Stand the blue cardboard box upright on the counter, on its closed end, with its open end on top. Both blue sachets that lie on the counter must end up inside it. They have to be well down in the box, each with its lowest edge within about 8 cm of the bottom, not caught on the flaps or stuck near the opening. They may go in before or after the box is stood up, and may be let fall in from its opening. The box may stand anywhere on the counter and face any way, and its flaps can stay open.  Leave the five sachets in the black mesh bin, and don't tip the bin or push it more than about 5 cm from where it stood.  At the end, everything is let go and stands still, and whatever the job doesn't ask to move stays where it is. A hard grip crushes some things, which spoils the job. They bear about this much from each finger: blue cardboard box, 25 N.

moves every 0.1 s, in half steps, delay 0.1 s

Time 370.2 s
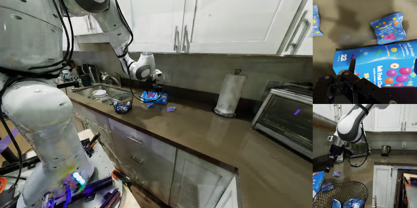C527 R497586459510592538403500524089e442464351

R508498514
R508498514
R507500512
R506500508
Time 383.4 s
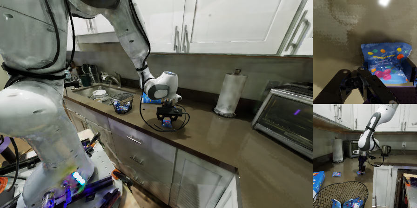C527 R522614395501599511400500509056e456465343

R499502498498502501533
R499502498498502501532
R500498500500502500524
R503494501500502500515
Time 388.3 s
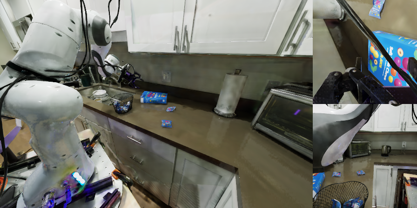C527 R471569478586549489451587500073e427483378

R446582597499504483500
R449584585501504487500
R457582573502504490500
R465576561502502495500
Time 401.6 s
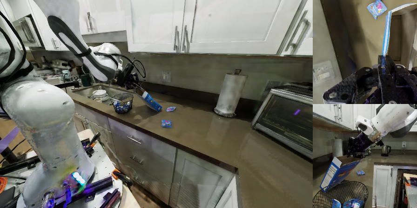C527 R475558431564562545449578464007e415452312

R566484557491500510500
R569488560489498511500
R571494563489498511500
R569500564488498514500
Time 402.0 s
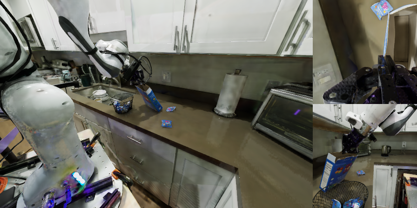C527 R484555437561567542445574461007e419452317

R569504564487498514500
R566508563486498517500
R563512562483498520500
R558514560483498520500
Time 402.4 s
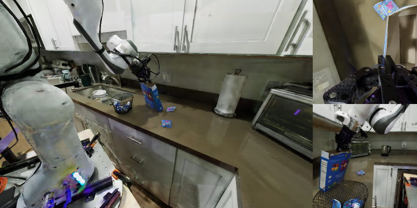C527 R493554444555575537439566457007e425452324

R543514549485498515500
R534514544484500513500
R526516537483500512500
R524514531483500512500
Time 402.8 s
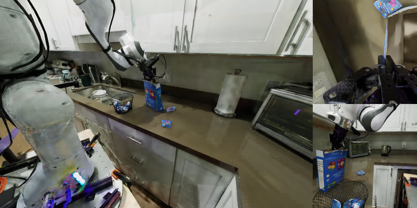C527 R500554450547582534434558453007e430454331

R521512528484502509500
R515512520487502505500
R512510517487502505500
R508510514488502507500
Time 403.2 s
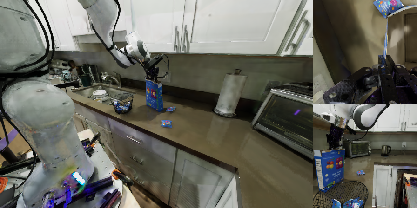C527 R504555454543585531432553450007e432455336

R508510514486502508500
R509510516486502508500
R509510516488502507500
R504510514489502505500
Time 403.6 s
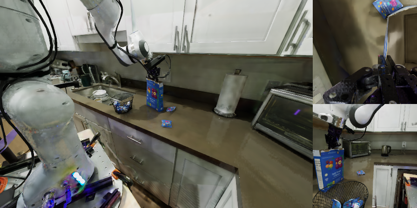C527 R506555455540587528430549448007e434456338

R499508509491502504500
R495508504492502501500
R493508503493502503500
R492508501493502503500
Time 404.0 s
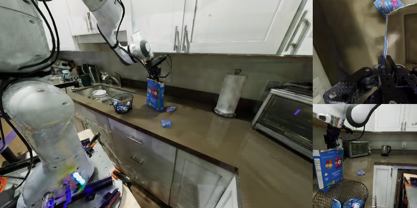C527 R507556456539588527430548447007e435457340

R492506501493502503500
R493504503494502501500
R495502504
R497502503
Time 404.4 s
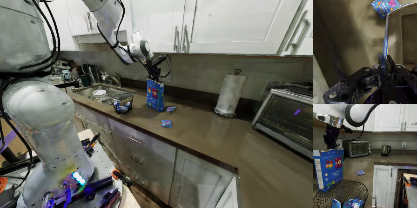C527 R506556456539589525429546446007e435457340

hold
hold
hold
hold
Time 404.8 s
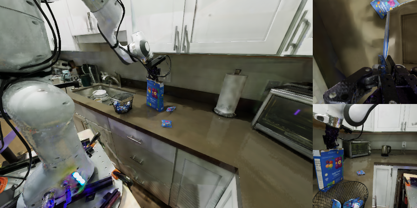C527 R506557457539589524429545446007e435457341

hold
hold
hold
hold
hold
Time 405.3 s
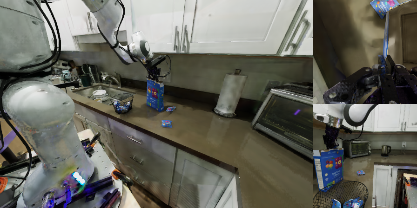C527 R506557457539589524429545447007e435457341

R501498497500500500509
R501500497500500500509
R501500497500500500507
hold
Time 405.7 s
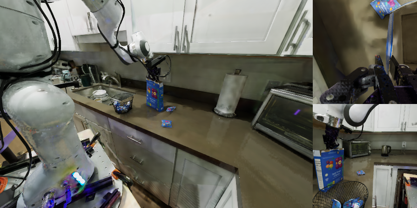C527 R506557457539589524429545447017e435457341

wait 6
R495486493
R490472491
R480448483
R472428475
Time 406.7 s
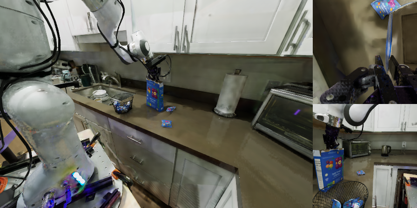C527 R506555456539589524429546447017e434457340

R468416455502506506514
R466414436503510512514
R472430414505514517540
R479448400506516519538
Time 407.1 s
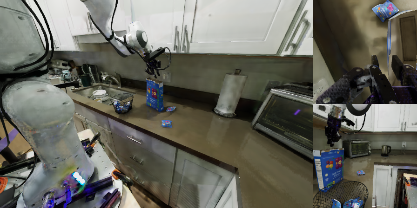C527 R505543452540589523426546451029e430455333

R488462396506518519536
R496486393505518522540
R500504393503520523540
R501516406502518521533
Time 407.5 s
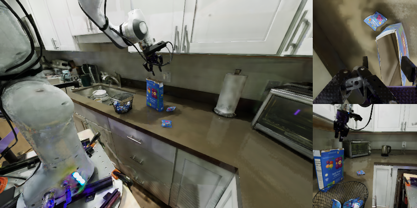C527 R506537438536591520417541462060e426452323

R505536415500516522524
R505552424500514522516
R508564427499514522507
R510572433498514520500
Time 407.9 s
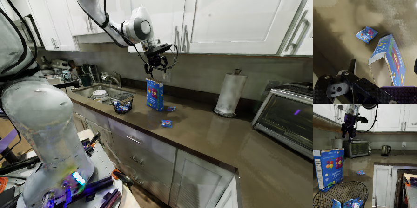C527 R509541426530594516410533471089e424452319

R514574435498514520500
R516578441498514520500
R511562459500510515500
R512566462500508515500
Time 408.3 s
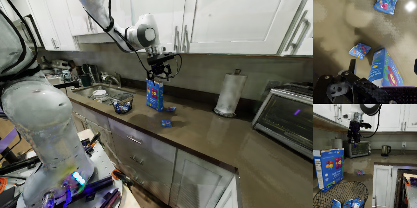C527 R512551415524597510406525479089e426452319

R514570466500510515500
R518580462501512517500
R517564473502508514500
R518570475504508514500
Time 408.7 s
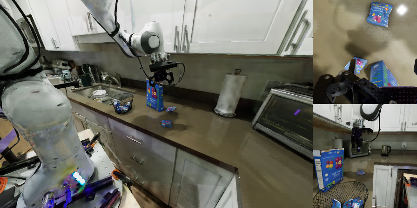C527 R514561408518598505403519485089e429452321

R517574478504510514500
R519586474504512514500
R516568482504508509500
R517572484504508509500
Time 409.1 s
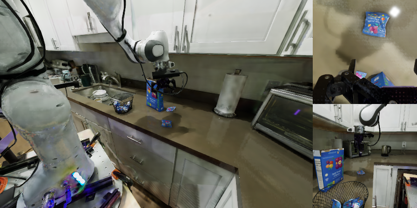C527 R517570403512599502401512492089e432453325

R517578484503510512500
R517588480504512514500
R522594480503510512500
R523590484502510510500
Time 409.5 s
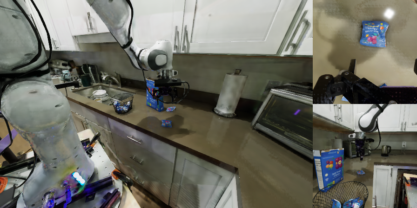C527 R518581398507600500400507498089e437455330

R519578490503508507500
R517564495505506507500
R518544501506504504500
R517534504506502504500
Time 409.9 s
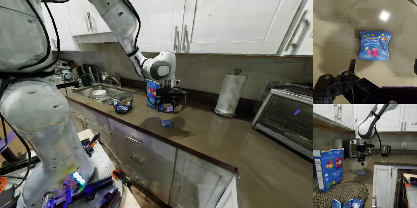C527 R519592395502600498400502503089e442457336

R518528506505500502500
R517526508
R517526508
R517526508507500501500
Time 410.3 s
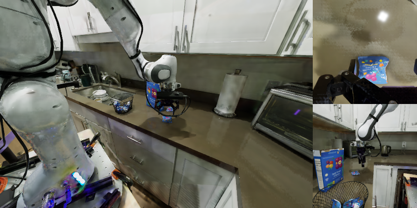C527 R520596394501600498400501504089e444459338

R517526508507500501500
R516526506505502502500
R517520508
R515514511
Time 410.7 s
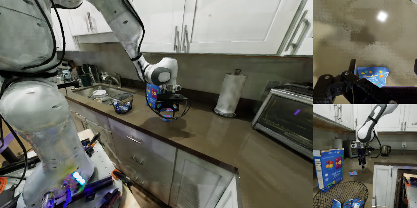C527 R520599393500600498400500505089e446460339

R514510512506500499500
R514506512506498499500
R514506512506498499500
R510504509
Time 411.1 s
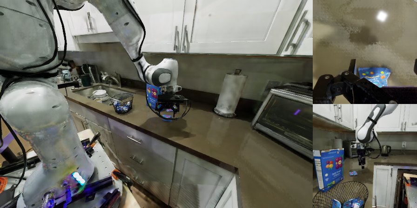C527 R521600394500600498400500505089e447460340

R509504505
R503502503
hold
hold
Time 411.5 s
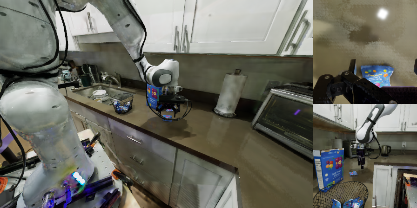C527 R522600395500600500400500504089e448461341

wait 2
R502502519502502499500
R503506538504504498500
R507514562504506500500
R508522579504508500500
R507522567502508499500
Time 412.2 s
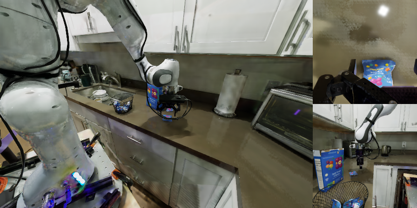C527 R523600399500600502400500505089e448462343

R505534559502508499500
R503540549502508499500
R502538540500508500500
R502538530500506500500
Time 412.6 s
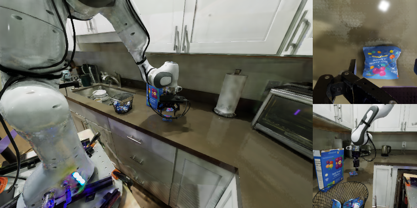C527 R524604407500600504400500506089e451465347

R501534523500506500500
R499532518500506500500
R498528516
R497522514
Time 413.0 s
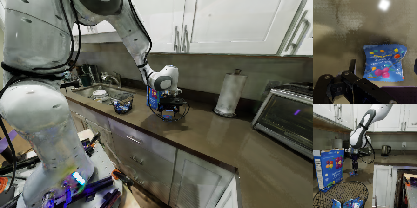C527 R525609409500600504400500507089e454468351

R497520512
R498518510
R498520510
R498516510
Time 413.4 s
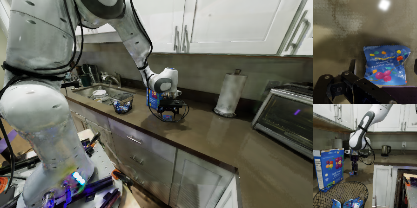C527 R525612410500600504400500507089e455470352

R498512510
R497506508
R497502508
R497500508
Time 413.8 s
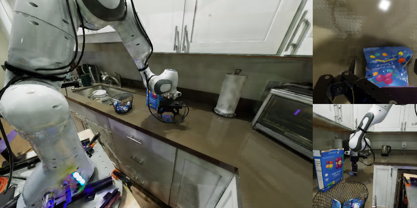C527 R525614410500600504400500507089e456471353

R497500508500504500460
R496500506500504500460
R499502503500504500460
R500502500500502500463
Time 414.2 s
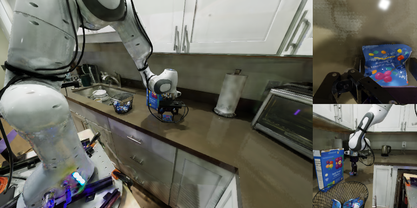C527 R524614411500600504400500509072e456471353

R502502499500500500473
R501502497500500500482
R501502497500500500485
R501502497500500500485
